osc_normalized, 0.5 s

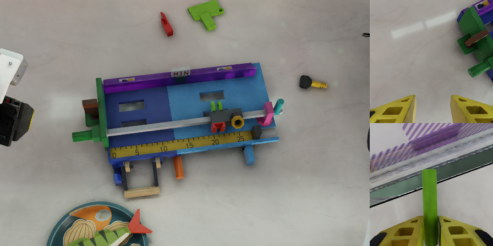R 483 -506 47, -10 -52 -85, -95 31 -8, 11. L 326 245 180, 47 -17 -86, -34 -94 0, 31. Camera 3 2 859, 40 -5 -91, -3 -100 4

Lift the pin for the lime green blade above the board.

[0.015, 0.060, 0.050, 0.082, 0.128, 0.557, 1.00, 0.050, -0.306, 0.090, -0.178, 0.043, -0.459, 0.44]
